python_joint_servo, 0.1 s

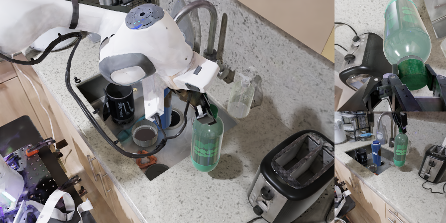R joints -13 -3 -23 -115 1 140 -7, 530 -388 299, 37 -23 -90, 53 85 0, 42. Camera 112 -736 969, 39 49 -78, 78 -62 0
arm.servo_j([-0.228, -0.048, -0.404, -2.012, 0.021, 2.440, -0.118])
arm.gripper.move(0.042)

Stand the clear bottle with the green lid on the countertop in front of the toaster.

arm.servo_j([-0.257, -0.019, -0.441, -1.971, 0.062, 2.406, -0.181])
arm.gripper.move(0.002)
